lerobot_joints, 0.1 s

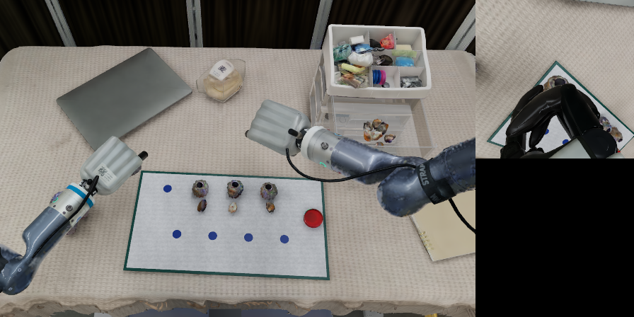R joints 74 -62 -3 -107 -59 45 -49, 426 -84 184, 9 -3 -100, 45 90 1, 34, tips -17 95 115, -31 127 135, -30 80 81, -46 82 72, -61 84 62. L joints -41 -87 12 -76 79 78 34, 421 226 88, 25 -16 -96, 63 -72 29, 33, tips 22 97 113, 42 129 131, 35 83 74, 52 79 71, 66 78 58. Camera 9 -4 871, 49 -1 -87, 0 -100 1
{"right_j1.pos": 73.6, "right_j2.pos": -62.3, "right_j3.pos": -3.1, "right_j4.pos": -106.9, "right_j5.pos": -58.7, "right_j6.pos": 44.5, "right_j7.pos": -49.3, "right_grip.pos": 35, "right_thumb_x.pos": -16.7, "right_thumb_y.pos": 95.1, "right_thumb_z.pos": 115.1, "right_index_x.pos": -31.0, "right_index_y.pos": 126.8, "right_index_z.pos": 134.7, "right_middle_x.pos": -30.5, "right_middle_y.pos": 80.2, "right_middle_z.pos": 80.9, "right_ring_x.pos": -45.7, "right_ring_y.pos": 81.7, "right_ring_z.pos": 72.0, "right_little_x.pos": -60.8, "right_little_y.pos": 83.6, "right_little_z.pos": 61.6, "left_j1.pos": -40.7, "left_j2.pos": -86.9, "left_j3.pos": 12.3, "left_j4.pos": -76.1, "left_j5.pos": 78.6, "left_j6.pos": 77.9, "left_j7.pos": 34.2, "left_grip.pos": 34, "left_thumb_x.pos": 21.7, "left_thumb_y.pos": 96.8, "left_thumb_z.pos": 112.9, "left_index_x.pos": 41.9, "left_index_y.pos": 128.5, "left_index_z.pos": 131.2, "left_middle_x.pos": 34.7, "left_middle_y.pos": 82.7, "left_middle_z.pos": 74.5, "left_ring_x.pos": 52.1, "left_ring_y.pos": 79.2, "left_ring_z.pos": 70.9, "left_little_x.pos": 66.0, "left_little_y.pos": 77.9, "left_little_z.pos": 57.6}

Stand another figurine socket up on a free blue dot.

{"right_j1.pos": 67.8, "right_j2.pos": -54.0, "right_j3.pos": -4.5, "right_j4.pos": -103.3, "right_j5.pos": -74.0, "right_j6.pos": 43.8, "right_j7.pos": -39.7, "right_grip.pos": 43, "right_thumb_x.pos": -16.7, "right_thumb_y.pos": 94.9, "right_thumb_z.pos": 115.4, "right_index_x.pos": -31.0, "right_index_y.pos": 127.1, "right_index_z.pos": 134.8, "right_middle_x.pos": -30.5, "right_middle_y.pos": 80.2, "right_middle_z.pos": 80.9, "right_ring_x.pos": -45.7, "right_ring_y.pos": 81.7, "right_ring_z.pos": 71.9, "right_little_x.pos": -60.8, "right_little_y.pos": 83.6, "right_little_z.pos": 61.6, "left_j1.pos": -41.1, "left_j2.pos": -94.9, "left_j3.pos": 12.3, "left_j4.pos": -73.7, "left_j5.pos": 79.8, "left_j6.pos": 80.9, "left_j7.pos": 53.0, "left_grip.pos": 0, "left_thumb_x.pos": 21.9, "left_thumb_y.pos": 96.5, "left_thumb_z.pos": 113.4, "left_index_x.pos": 41.9, "left_index_y.pos": 128.5, "left_index_z.pos": 131.2, "left_middle_x.pos": 34.7, "left_middle_y.pos": 82.7, "left_middle_z.pos": 74.4, "left_ring_x.pos": 52.1, "left_ring_y.pos": 79.2, "left_ring_z.pos": 70.9, "left_little_x.pos": 65.9, "left_little_y.pos": 77.9, "left_little_z.pos": 57.5}
